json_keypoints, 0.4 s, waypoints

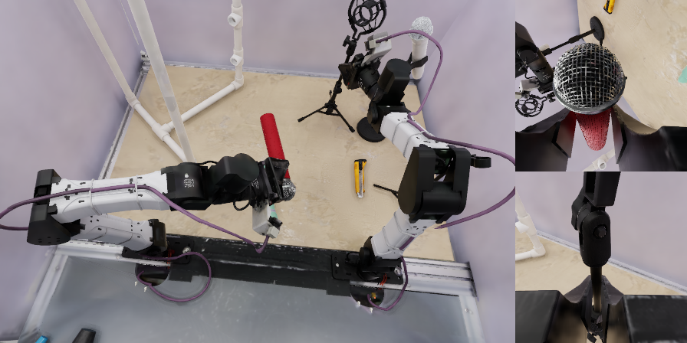R 535 -195 260, 88 47 -5, 47 -88 -1, 10. L 168 -24 255, 40 -75 -52, -9 53 -84, 39. Camera -161 10 869, 46 3 -89, 9 -100 2
{"right": {"points": [428.9, -251.5, 266.3, 527.8, -182.2, 260.6, 541.7, -208.5, 260.3]}, "left": {"points": [119.8, 66.2, 317.2, 165.2, -8.3, 229.6, 170.5, -40.0, 279.4]}}

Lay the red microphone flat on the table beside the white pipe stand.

{"right": {"points": [496.1, -241.5, 260.1, 615.8, -229.1, 254.0, 616.2, -249.1, 254.0]}, "left": {"points": [141.4, 130.8, 252.0, 174.3, 103.3, 139.4, 178.8, 85.3, 146.9]}}
